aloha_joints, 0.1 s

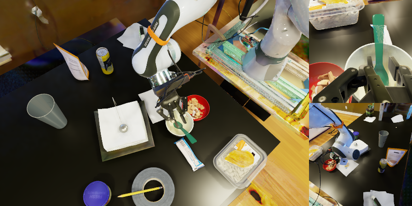R joints -31 34 0 -126 62 114 23, 456 -53 72, 18 84 -52, 97 -23 -5, 30. Camera 733 93 825, -31 -33 -89, -74 67 0
[-0.537, 0.602, 0.001, -2.197, 1.084, 1.990, 0.401, 0.34]

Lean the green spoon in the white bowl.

[-0.554, 0.497, -0.034, -2.218, 1.030, 1.910, 0.462, 0.35]
